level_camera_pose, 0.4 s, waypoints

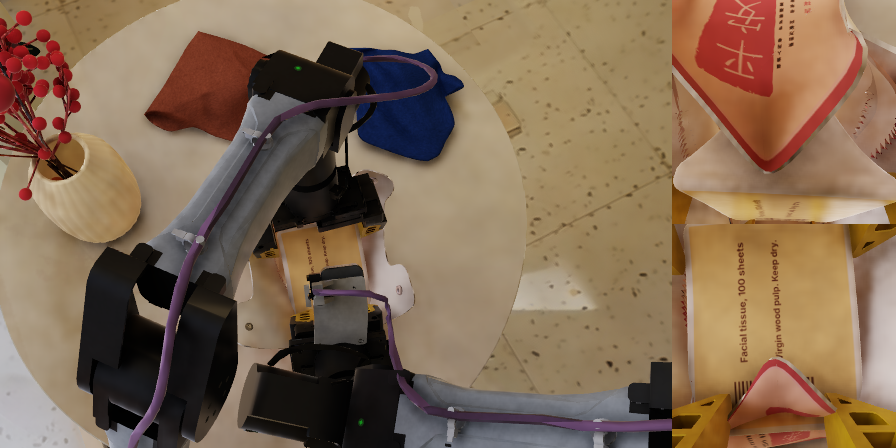R -2 737 166, -10 68 73, 99 1 13, 42. L -21 723 255, 5 98 -19, 97 -1 24, 92. Camera 818, 0 94 35, 100 0 0
R500684291490568573599501513042 L495681314505598481597499524092

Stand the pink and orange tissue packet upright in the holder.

R500685292491568573599499513042 L496684314504598482598500520080
